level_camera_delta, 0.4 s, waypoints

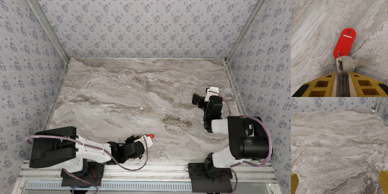R 334 782 496, 14 38 91, 99 -1 -14, 93. L -24 856 260, 44 69 58, 49 35 -80, 12. Camera 871, 0 85 53, 100 0 0

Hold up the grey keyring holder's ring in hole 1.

R500500500500500500501 L508490504504500496499
